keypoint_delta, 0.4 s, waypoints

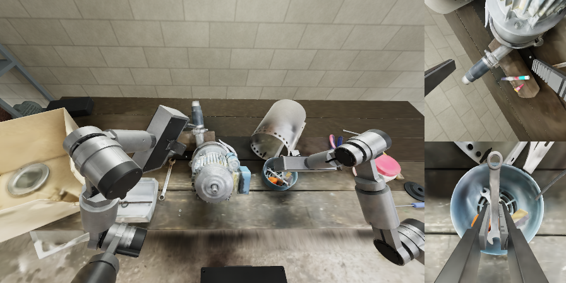R 301 593 302, -2 93 37, 100 1 2, 10. L -79 425 317, 32 74 59, -51 66 -55, 92. Camera 701, 2 81 59, 100 -2 0

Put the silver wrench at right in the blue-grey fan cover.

R503525502512501499492500499 L500500500502497503498503497
